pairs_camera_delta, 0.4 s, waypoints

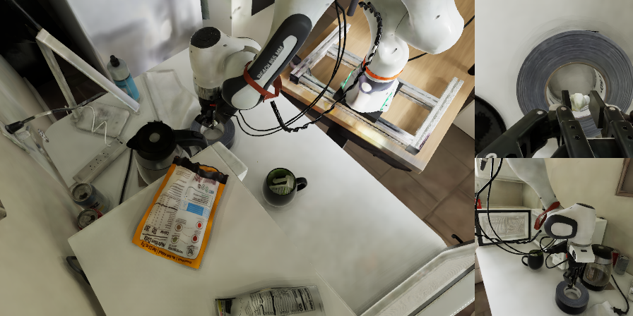R -76 -115 987, -1 46 89, -61 70 -37, 26. Camera 922, 0 -45 -89

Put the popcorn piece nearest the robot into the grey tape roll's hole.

position x=-7 y=+4 z=+9 rotation rx=+0.1 ry=+0.0 rz=-1.3 grip=+1
